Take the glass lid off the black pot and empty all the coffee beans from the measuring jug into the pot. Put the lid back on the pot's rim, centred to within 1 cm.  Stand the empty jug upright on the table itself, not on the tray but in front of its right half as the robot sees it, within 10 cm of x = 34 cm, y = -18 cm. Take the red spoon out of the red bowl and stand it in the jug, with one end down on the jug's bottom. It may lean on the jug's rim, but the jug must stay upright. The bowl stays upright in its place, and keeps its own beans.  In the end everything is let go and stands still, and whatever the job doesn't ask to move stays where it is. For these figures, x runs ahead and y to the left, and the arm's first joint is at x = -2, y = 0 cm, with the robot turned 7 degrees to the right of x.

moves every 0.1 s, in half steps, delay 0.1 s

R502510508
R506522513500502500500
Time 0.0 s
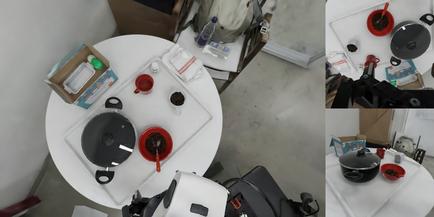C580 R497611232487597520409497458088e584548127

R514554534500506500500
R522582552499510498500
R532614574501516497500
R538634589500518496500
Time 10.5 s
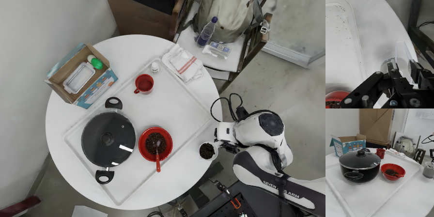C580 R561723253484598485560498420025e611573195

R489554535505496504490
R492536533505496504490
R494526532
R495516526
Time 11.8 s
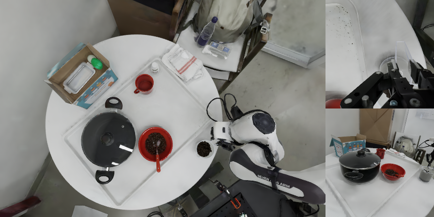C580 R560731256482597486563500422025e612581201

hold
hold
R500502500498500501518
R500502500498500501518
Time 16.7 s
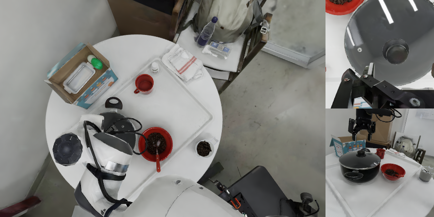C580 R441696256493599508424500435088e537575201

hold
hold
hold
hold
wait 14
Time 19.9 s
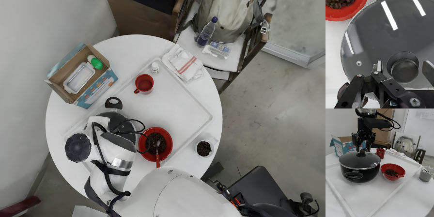C580 R443709256495600507425501434066e534581204

R472516512
R472512512
R474514511
R476514510
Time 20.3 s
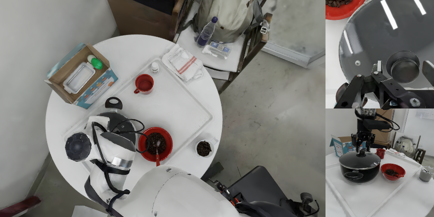C580 R442710256495600507425501434066e533582204

R479514508
R485512507
R491508505
R497502502
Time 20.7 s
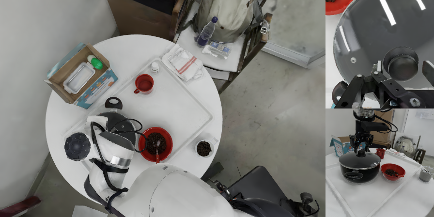C580 R440711257493599507424500434066e532584205

hold
R502496499
R503496498
R503496498
R503496498
R503496498
R503496498
R503496498
R503496498
R503496498
R503496498
R503496498
R505498497
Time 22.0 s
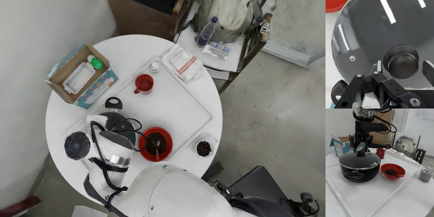C580 R439712258493599508424500435066e532585205

R504500495
R504500495
R503500498
R503500498
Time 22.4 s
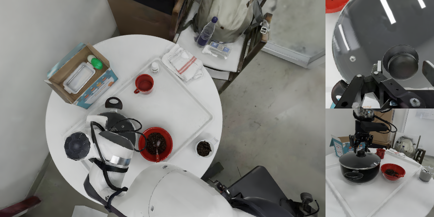C580 R439711258493599508424500434066e532584205

hold
hold
hold
hold
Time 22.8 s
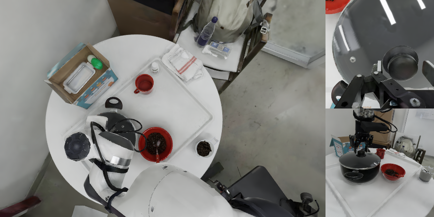C580 R439711257493599508425500434066e532584205

hold
R501500502500500500460
R500500500500500500460
R500500500500500500460
R500500500500500500460
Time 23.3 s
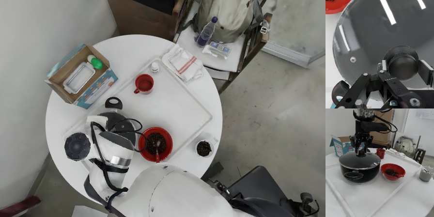C580 R439711257493599508425500434049e532584205

R500500500500500500460
R500500500500500500460
R500500500500500500460
hold
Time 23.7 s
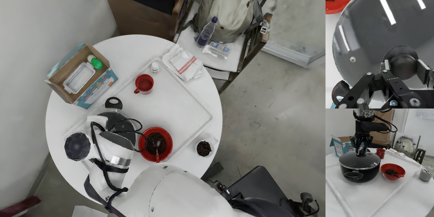C580 R439711257493599508425500434045e532584205

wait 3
R502482496
R505466490496500500490
R510436494
R511408498498500501490
R559410527503498501490
R605424553508496498490
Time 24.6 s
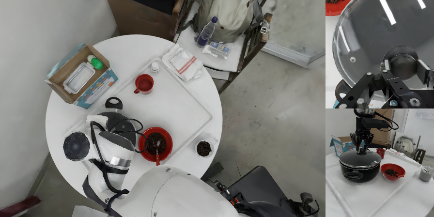C580 R441707258493599508423500436045e534581204

R647448567507494496490
R667466574507494496490
R668474575506494499490
R661476570506492499490
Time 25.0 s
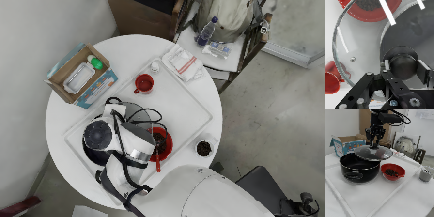C580 R462701268497599511423505436045e544573202

R654474567506492499490
R650472568506492499490
R647470567506492499490
R646470570507492500490
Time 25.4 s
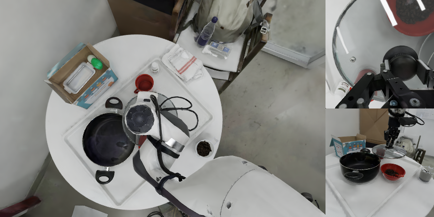C580 R488701279500599513424509436045e554569202

R643474576507492500490
R641480585509492499490
R619492579507494500490
R599502573507496500490
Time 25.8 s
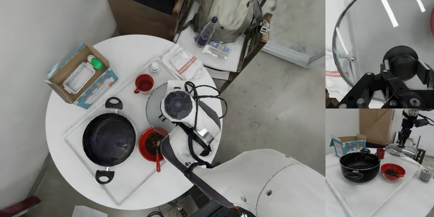C580 R513701290503599515424512436045e562567202

R550534551506496501490
R511564533506494501490
R483596522504492502490
R473616521505492504490
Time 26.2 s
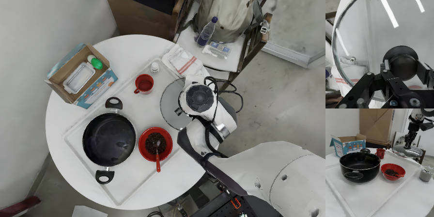C580 R526706295505599516424514437045e565569205

R472614527505496504490
R476606534507496503490
R478582537507496503490
R479564539508496502490
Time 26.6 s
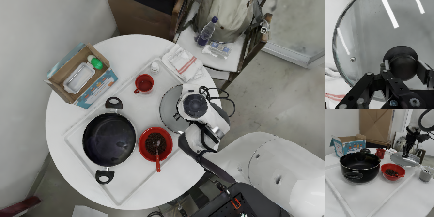C580 R525723293504599515424513436045e562578212

R478542537507498500490
R479528534506498501490
R480520529
R482518525
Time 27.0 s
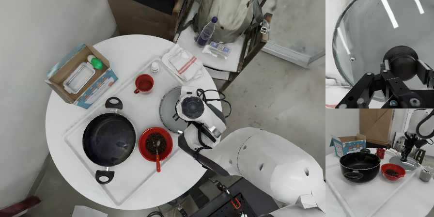C580 R525731294504599515425513436045e560584216

R484510519504498502490
R486502516
R486500516
R486500516
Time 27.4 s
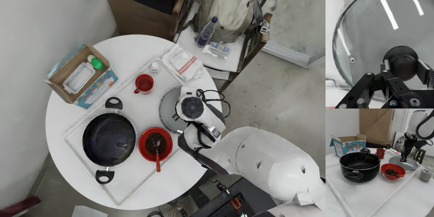C580 R524732294503599516425513436045e559585217

R486500516
R486500516
R486500516
R488500515
R490500511
R494500506
hold
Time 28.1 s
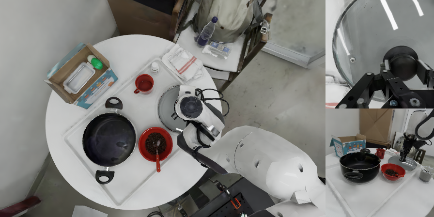C580 R523732296503599517425513435045e559586217

hold
hold
hold
R499500498498500501518
R499500498498500501518
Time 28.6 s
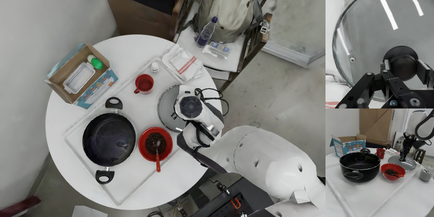C580 R523732296503598517425513435045e559586217

R501500497498500501518
R502502496497500499511
R506506491
R506506491
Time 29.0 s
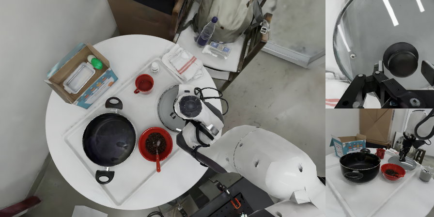C580 R522732297502598518425513435063e559586217

R506506491
R505506490
R504506491
R502504492
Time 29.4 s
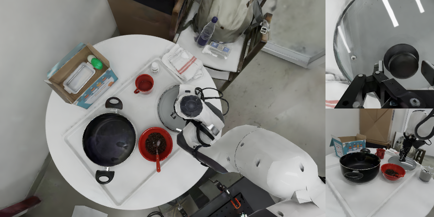C580 R522732297502598517425513436063e559586217

R501502494
hold
R500488500500498500504
R501474502
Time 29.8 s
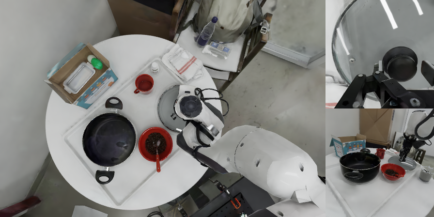C580 R523732296503599516425513435064e560586217

R503438501500498500517
R506402499500498500514
R527384479499476506518
R548380456496456509509
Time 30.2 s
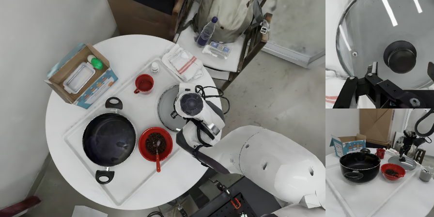C580 R522726297501599516426512434080e563582215

R574414433494436513507
R592448420495426515500
R595474414494418518500
R587486416495416519500
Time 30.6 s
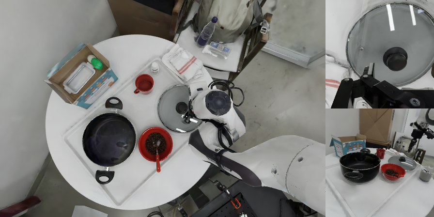C580 R531715290491599511450505414088e578573208

R578490421496414521500
R575490423496414521500
R570494427495414522500
R565496430496416524500
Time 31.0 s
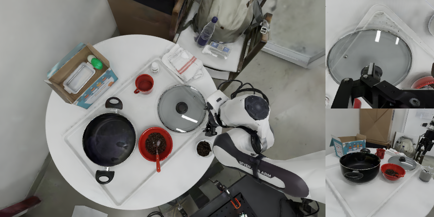C580 R546713278479598501492499400088e598572202

R564504432496416524500
R564510435495416526500
R556516442496422524500
R550520451496430521500
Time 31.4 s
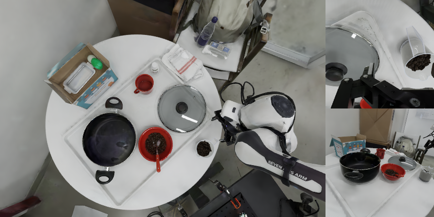C580 R558713266472595486536496407088e614575195

R534518472499448517500
R524516485500462512500
R511510498501476506500
R503506505502486503500
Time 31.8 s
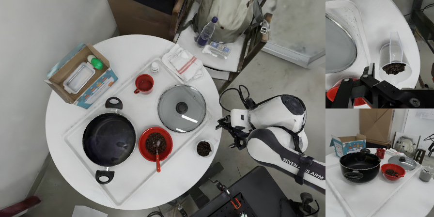C580 R564715259469592476559499419088e621579192

R501504509503494501500
R502504508
R505504509
R505504509
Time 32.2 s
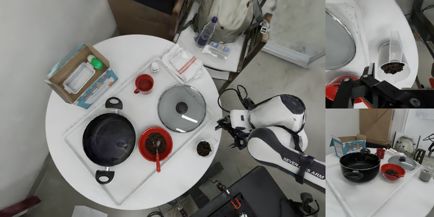C580 R564715259469592475562500422088e622580192

R504504507
R503504505
R502504503
hold
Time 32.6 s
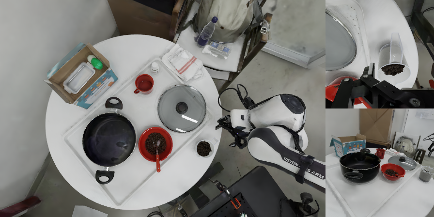C580 R564716260469592476563500422088e622580192

hold
hold
hold
hold
R497518495499500498479
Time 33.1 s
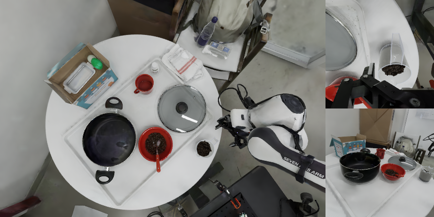C580 R564716260469592476563501422088e622581192

R490532492499500498479
R478562483499500498465
R465584481500502500475
R461582486501504502485
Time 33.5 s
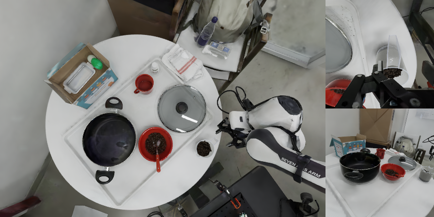C580 R565721258470592474564499423061e622583194

R463570490503506501494
R474542500503506501500
R484520508503506498500
R491506512503506498500
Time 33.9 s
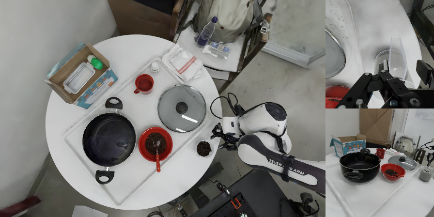C580 R561731254469591473564499423050e623589199

R493500516505504497500
R494500513503504498500
R493500511503504498500
R493502507
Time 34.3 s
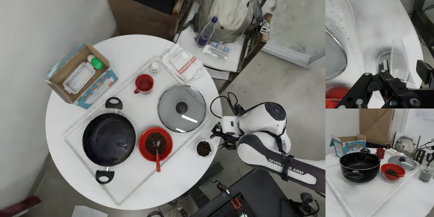C580 R560731255469591474563499423050e622589199

R496502505
hold
hold
R504498500
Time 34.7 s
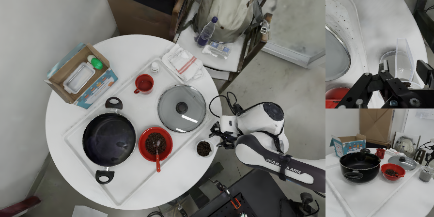C580 R559731256469592475562500422050e622589200

R504498500
R503498498
R503496498
R503496498
R501498497
hold
R500498496
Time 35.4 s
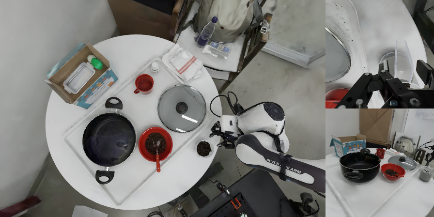C580 R560731256469592475562500422050e621589200

R500498496
R500498496
R500498496
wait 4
R500500500500500500460
R498500501500500500460
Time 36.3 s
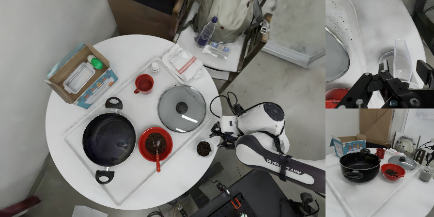C580 R560731256470592475562500422048e621588200

R498500501500500500460
R498500501500500500463
R498500501500500500473
R498500501500500500475
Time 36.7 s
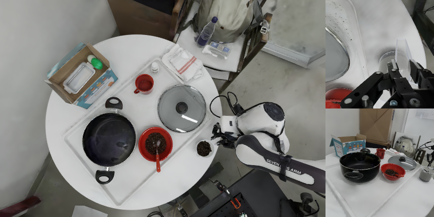C580 R560731256470592475562500422025e621588200

R498500501500500500475
R498500501500500500475
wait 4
R498488501
R498474501
R500434500
R501398497
R495358496
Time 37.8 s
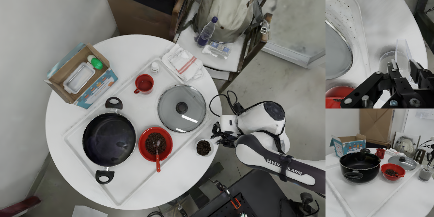C580 R559727257469592476563501422025e621586198

R490332495
R451348504498492497490
R415372515501486494490
R377416526501480494490
